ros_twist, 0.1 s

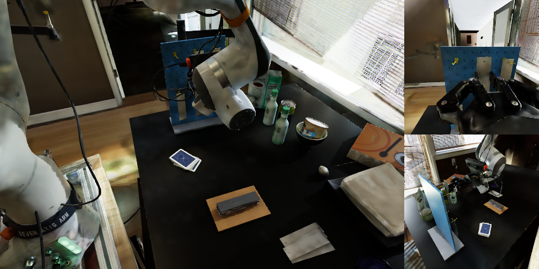R 529 246 310, 24 97 0, 97 -24 2, 31. Camera 160 -400 626, 37 66 -65, 86 -51 -2

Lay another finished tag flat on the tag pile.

twist: {linear: {x: -0.001, y: 0.000, z: 0.005}, angular: {x: 0.00, y: 0.00, z: 0.00}}
gripper: {position: 0.026}
